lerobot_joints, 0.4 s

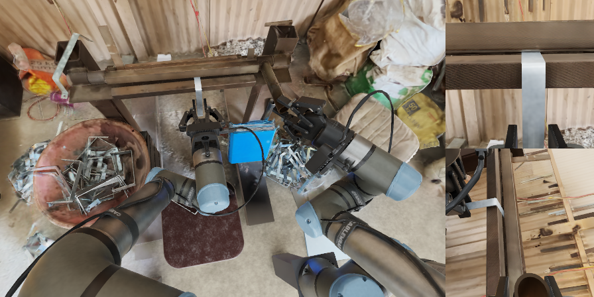R joints -68 -84 -140 36 107 -80, 488 -192 812, 76 64 -11, 23 -10 97, 32. L joints -118 -120 -118 46 118 -5, 590 2 691, 99 -1 -15, -1 -100 0, 29. Camera 228 23 1286, 33 -11 -94, -16 -99 6
{"right_j1.pos": -68.0, "right_j2.pos": -84.0, "right_j3.pos": -140.1, "right_j4.pos": 35.9, "right_j5.pos": 106.8, "right_j6.pos": -80.1, "right_grip.pos": 36, "left_j1.pos": -118.3, "left_j2.pos": -119.5, "left_j3.pos": -117.6, "left_j4.pos": 45.6, "left_j5.pos": 118.1, "left_j6.pos": -5.3, "left_grip.pos": 33}

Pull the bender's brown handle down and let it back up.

{"right_j1.pos": -67.6, "right_j2.pos": -87.3, "right_j3.pos": -142.1, "right_j4.pos": 42.7, "right_j5.pos": 105.9, "right_j6.pos": -81.4, "right_grip.pos": 36, "left_j1.pos": -118.3, "left_j2.pos": -119.5, "left_j3.pos": -117.6, "left_j4.pos": 45.6, "left_j5.pos": 118.1, "left_j6.pos": -5.3, "left_grip.pos": 33}
